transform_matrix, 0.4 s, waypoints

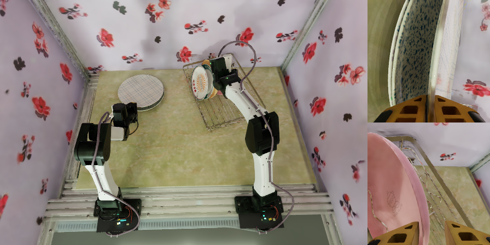R 568 -223 193, 71 -44 -54, -24 -88 40, 22. L 494 264 48, 88 -15 -45, 44 -8 89, 4. Camera -109 6 982, 47 0 -88, -2 -100 -2
right matrix: 0.658 -0.238 0.715 0.568 0.158 -0.884 -0.439 -0.223 0.737 0.402 -0.544 0.193; gripper: 0.022
left matrix: 0.171 0.442 0.881 0.494 0.985 -0.075 -0.153 0.264 -0.002 0.894 -0.448 0.048; gripper: 0.004

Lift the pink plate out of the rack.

right matrix: 0.660 -0.205 0.723 0.580 0.176 -0.893 -0.413 -0.226 0.731 0.400 -0.553 0.182; gripper: 0.023
left matrix: 0.170 0.440 0.881 0.492 0.985 -0.076 -0.153 0.264 -0.001 0.895 -0.447 0.044; gripper: 0.000
